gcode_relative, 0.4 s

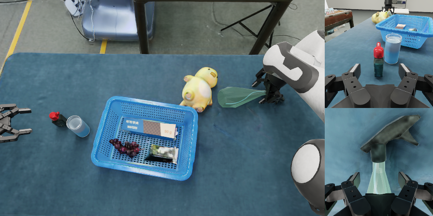R 686 -399 27, -7 25 -97, -97 -25 1, 70. L 493 478 109, 30 -88 -37, -95 -32 0, 70. Camera 238 -27 858, 40 3 -92, 5 -100 -1

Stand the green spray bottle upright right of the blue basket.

T1 G91 G1 X0.5 Y-0.3 Z-1.3 A0.0 B-0.1 C0.2 S30.0
T2 G91 G1 X0.0 Y0.0 Z0.0 A0.0 B0.0 C0.0 S70.5
